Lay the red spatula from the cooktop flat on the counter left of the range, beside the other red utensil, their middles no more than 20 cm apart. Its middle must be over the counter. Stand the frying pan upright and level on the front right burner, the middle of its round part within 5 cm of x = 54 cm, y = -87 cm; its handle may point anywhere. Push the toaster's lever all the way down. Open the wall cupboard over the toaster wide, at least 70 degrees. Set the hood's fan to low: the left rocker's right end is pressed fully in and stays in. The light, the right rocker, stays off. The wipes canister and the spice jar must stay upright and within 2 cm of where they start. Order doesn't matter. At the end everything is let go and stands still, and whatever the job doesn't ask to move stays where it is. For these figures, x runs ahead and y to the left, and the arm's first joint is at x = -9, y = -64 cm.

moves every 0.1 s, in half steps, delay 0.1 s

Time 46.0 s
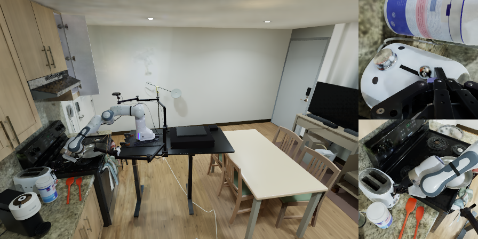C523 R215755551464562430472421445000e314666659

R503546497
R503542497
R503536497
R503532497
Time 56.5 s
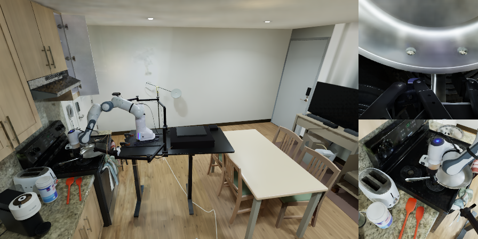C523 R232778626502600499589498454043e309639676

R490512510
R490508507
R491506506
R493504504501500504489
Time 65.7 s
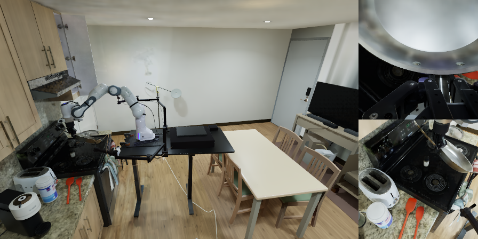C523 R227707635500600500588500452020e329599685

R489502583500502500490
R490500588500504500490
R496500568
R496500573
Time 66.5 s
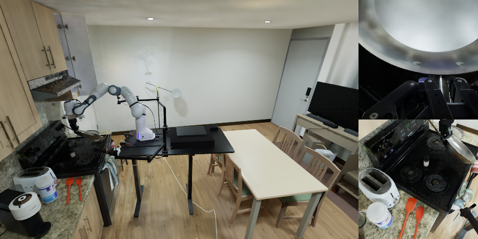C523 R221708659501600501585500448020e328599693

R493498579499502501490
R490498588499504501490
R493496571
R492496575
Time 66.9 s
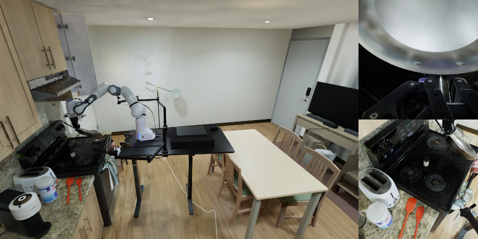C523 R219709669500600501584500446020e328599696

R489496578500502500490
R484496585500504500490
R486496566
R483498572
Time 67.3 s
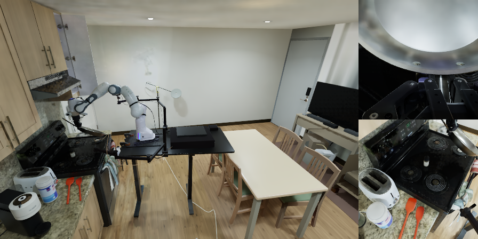C523 R217708682500600501583501444020e328599700

R482502576499502499490
R479504584497504497490
R483506569
R483514572
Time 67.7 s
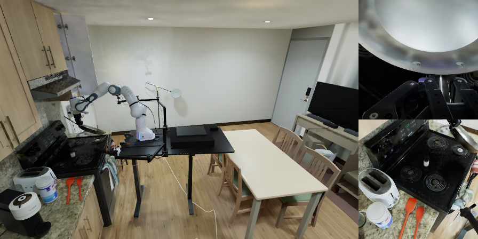C523 R214708691499600501582501442020e327601702

R482520573499502499490
R480526580499502499490
R483522563
R483536561
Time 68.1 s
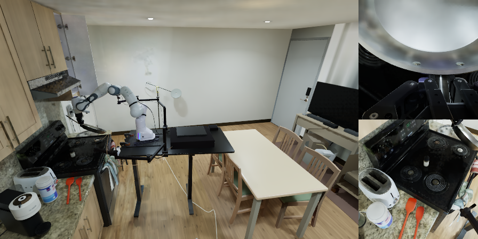C523 R212711702499600501581501441020e325604706

R483550558499502499490
R485554551
R484570549
R481582546
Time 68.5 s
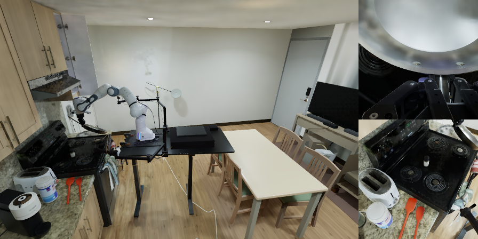C523 R211718709500600500580500440020e323608709

R482578542
R484580535
R482578531
R484566521
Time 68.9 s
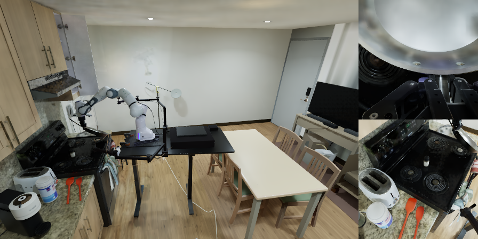C523 R209730714500600499580499439020e319615711

R486558514
R489550508
R489546505506496500490
R490544504506496500490
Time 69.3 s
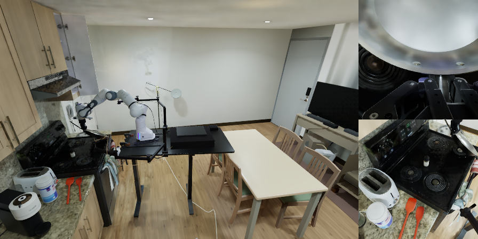C523 R208737714500600498579498439020e316620712

R489548500506496500490
R483562488504496501490
R481578480
R475590474
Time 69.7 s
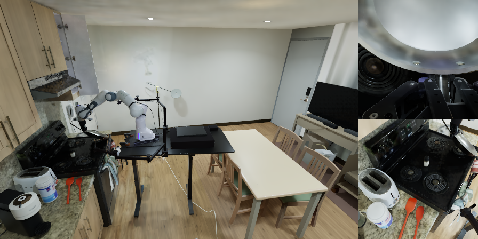C523 R207742714501600499580498440020e314624711

R472598471
R471602473
R474604475
R475604480
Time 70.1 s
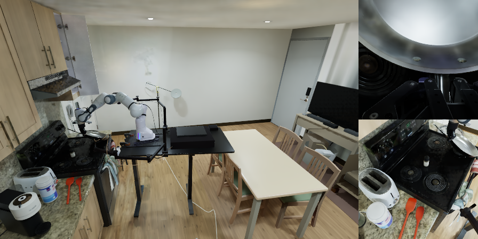C523 R205752710501600499581498441020e311632709

R478604483
R480602488
R483596491
R486588494
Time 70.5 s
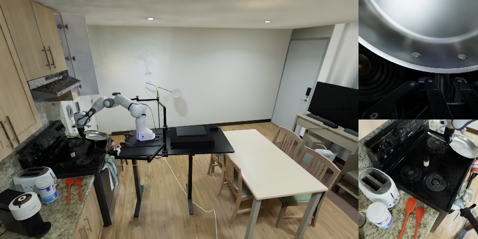C523 R202762707501600498581498441019e309641708

R490568498
R493562501
R497558503
R499556504
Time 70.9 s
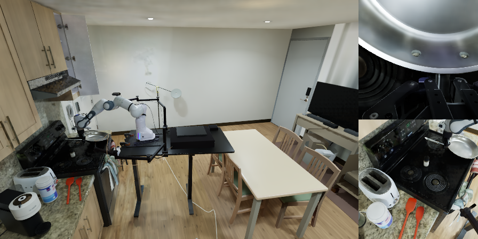C523 R201767706501600498581498441019e307647707

R501556504
R503558506
R503558506
R504560507
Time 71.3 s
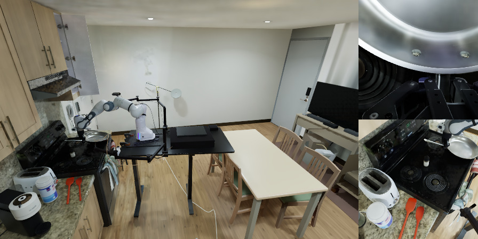C523 R201770706501600498580498441019e307649706

R504556507
R504550507
R506544509
R506540509506500500490
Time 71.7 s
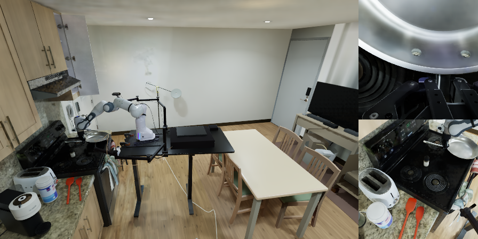C523 R200772706501600498580498440019e307652706

R506538509506500500490
R507538507506500500490
R507536507
R504528504
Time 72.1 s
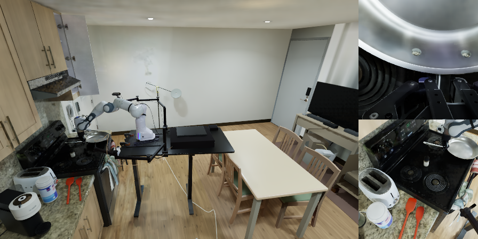C523 R201774706501600499581499441020e307653706

R501516504
R500504503
R500498503
R501498501
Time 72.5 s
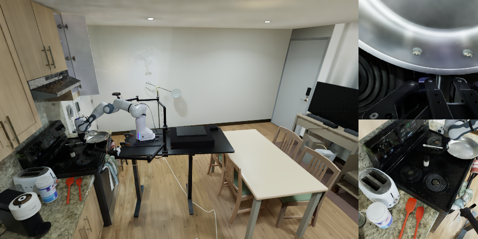C523 R201777706500600500580500440019e307655705

hold
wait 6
R501498501500498500514
R501498501500498500513
R501494501500498500535
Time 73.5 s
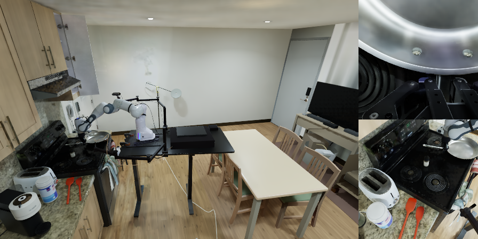C523 R201777707500600500580500441026e307655705

R504492499500500500527
R507450493499500499522
R510408490497500497509
R519370488
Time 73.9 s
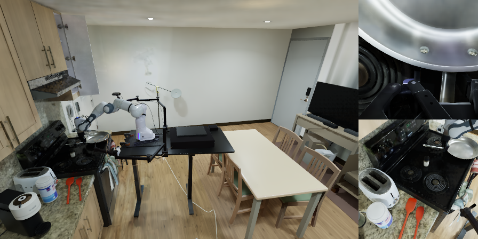C523 R197769708497600502581504441054e307649706

R530346485496502493500
R557346464493512496500
R582358443487520498500
R602396424484528501500
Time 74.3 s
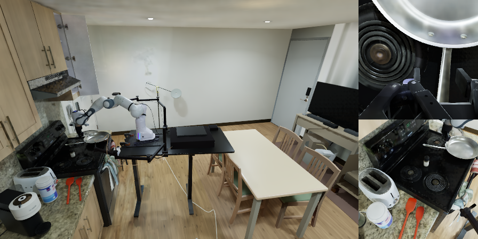C523 R196748707495600503579506438054e310635706

R610428416482530504500
R613450413480532505500
R597474431482526501500
R592474434483526503500
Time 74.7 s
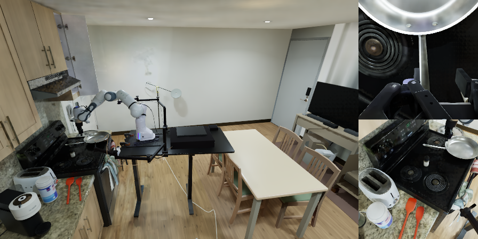C523 R206737698490599500569507428054e317617705

R587468432482528504500
R588460424480532508500
R577466436484526504500
R589452425484530507500
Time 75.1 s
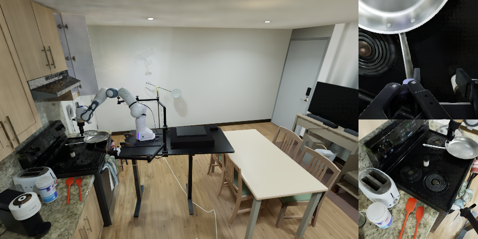C523 R214732689484599496559507419054e324605702

R596440410481538510500
R602424390479540515500
R608412382478540518500
R591432415483528511500
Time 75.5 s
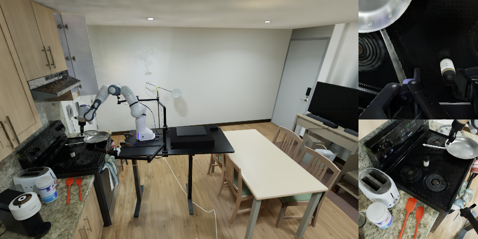C523 R221724676474596492545505411054e331597698

R582426421483524514500
R569420419483522517500
R555408405480518522500
R551398392480514525500
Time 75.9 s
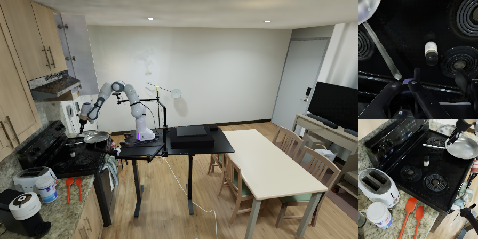C523 R227711664463592489537503407054e342587693

R542390390481506527500
R532386394483502528500
R523386400483500528500
R517388403483500528500
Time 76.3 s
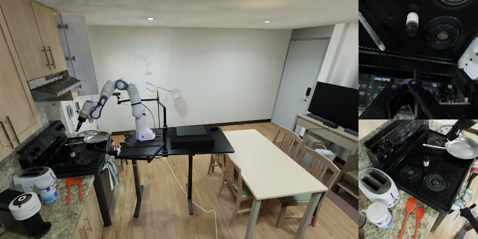C523 R229691644447582480537501407054e352582688

R516394401483498528500
R516398398484496527500
R519406393485494525500
R520410389487492524500
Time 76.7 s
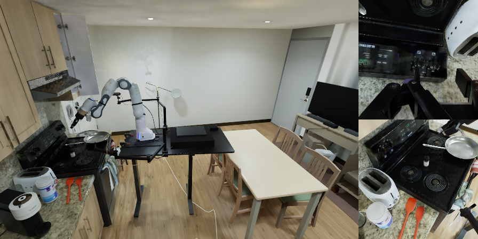C523 R228676629437572472540500408054e358579684

R522426396488492520500
R521440404490492515500
R517450414490494513500
R508468442494496508500
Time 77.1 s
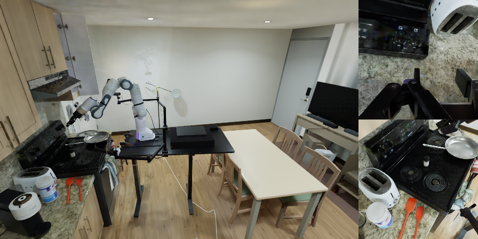C523 R232665612431563464546499411054e362578679

R507472444496494507500
R505474439496494507500
R507472427494492508500
R505480439496494507500
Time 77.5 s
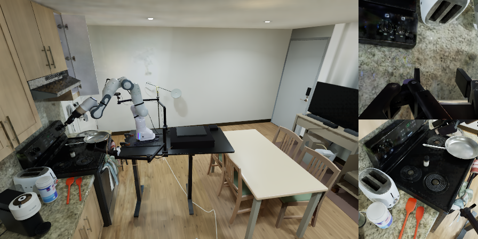C523 R234660603430559460549499413054e363578677

R505484434496494507494
R506486428496492507494
R506486417496492507494
R501492432497494506500
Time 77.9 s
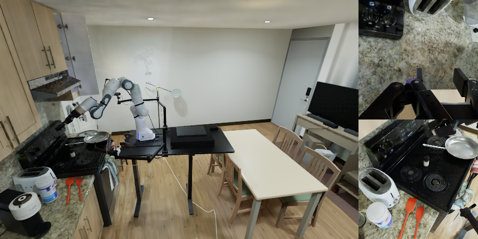C523 R237655592431555454554498416047e364579675

R501492426497494506500
R503490422497492506500
R504486412496490507500
R501492429497494506500
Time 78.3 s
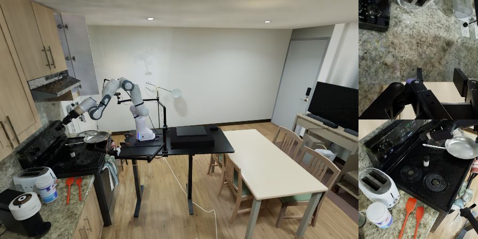C523 R240652582432553450558498419047e363580672

R501492426496494507500
R500490422496494507500
R503486411496492507500
R500494428497494506500
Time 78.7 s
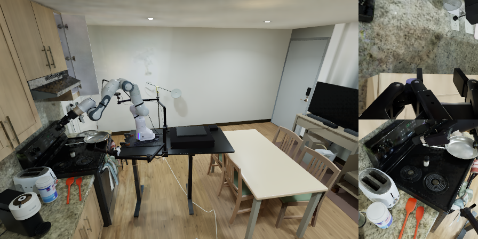C523 R242648571432549445562498422047e363581669

R501492424496492507494
R501490421496492507494
R504486410496490507495
R498492429497494506500
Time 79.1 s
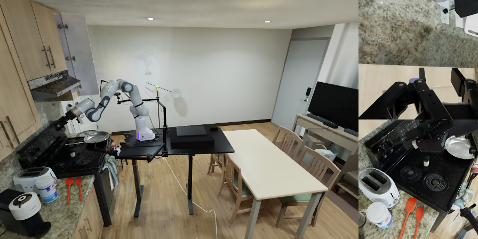C523 R245644560434546440566498425041e362582665

R499492424496492507500
R500492419496492507500
R504488407494490508500
R500494425497492506500
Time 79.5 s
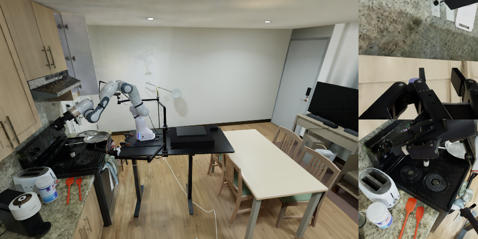C523 R247641550436542436570498428042e360584661

R497494422496492507496
R497492416496492507500
R499488407496490510500
R497494422497492508500
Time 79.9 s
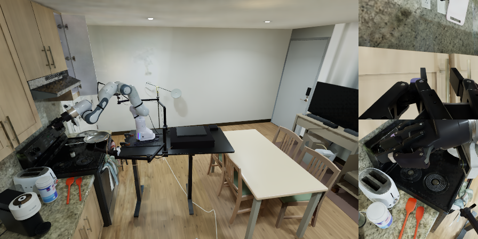C523 R249637537438538432574499432038e358588656

R487500418496494507500
R479506412494494508500
R473506409494496508500
R459516406493498510500
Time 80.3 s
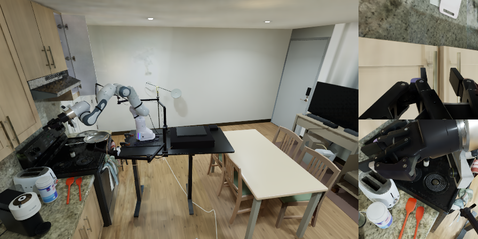C523 R249635527439534429576499435038e355593650

R449522410493500510500
R443526421491502508500
R451524444493504507500
R454522453491504506500
